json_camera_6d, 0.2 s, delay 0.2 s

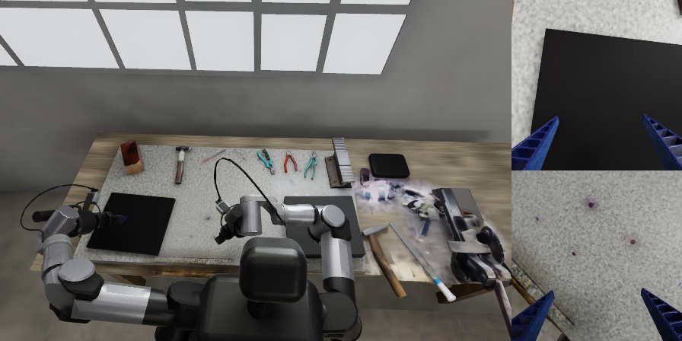R -106 245 1100, -37 33 87, 73 -48 49, 103. L -591 197 1137, 13 2 99, 99 -5 -13, 103. Camera 1115, 0 -57 -82
{"right": {"position": [-0.106, 0.245, 1.100], "rotation": [-0.578, -0.814, 0.067, 0.729, -0.477, 0.491], "gripper": 0.103}, "left": {"position": [-0.591, 0.197, 1.137], "rotation": [-0.047, -0.998, 0.031, 0.990, -0.050, -0.132], "gripper": 0.103}}

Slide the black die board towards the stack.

{"right": {"position": [-0.134, 0.248, 1.102], "rotation": [-0.597, -0.801, 0.051, 0.707, -0.495, 0.505], "gripper": 0.103}, "left": {"position": [-0.646, 0.195, 1.140], "rotation": [-0.097, -0.995, -0.002, 0.990, -0.096, -0.104], "gripper": 0.103}}
